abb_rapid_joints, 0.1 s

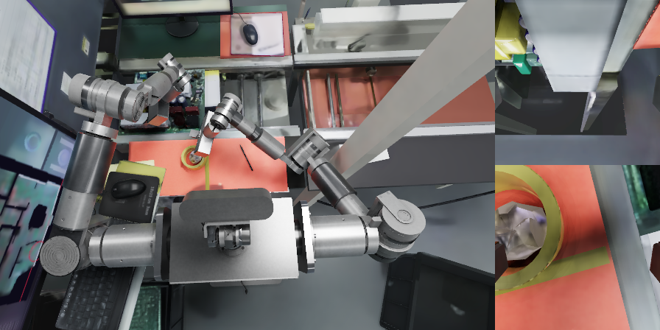R joints 156 -113 -132 -66 37 101 -15, 404 143 198, 19 34 -92, 96 -26 10, 77. L joints 164 -108 -85 -56 34 -66 -125, 523 362 220, 1 68 -74, -100 0 -1, 79. Camera -28 -38 1248, 29 0 -96, -4 -100 -1
T_ROB_R: MoveAbsJ [156.0,-112.8,-131.8,-65.5,37.0,101.1,-15.0], vmax, fine, tool0;
T_ROB_R: g_MoveTo 76.7;
T_ROB_L: MoveAbsJ [164.3,-108.5,-85.0,-55.7,34.4,-66.0,-124.8], vmax, fine, tool0;
T_ROB_L: g_MoveTo 79.4;

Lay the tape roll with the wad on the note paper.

T_ROB_R: MoveAbsJ [155.8,-112.5,-120.8,-64.0,26.2,106.8,-16.0], vmax, fine, tool0;
T_ROB_R: g_MoveTo 75.0;
T_ROB_L: g_MoveTo 80.0;
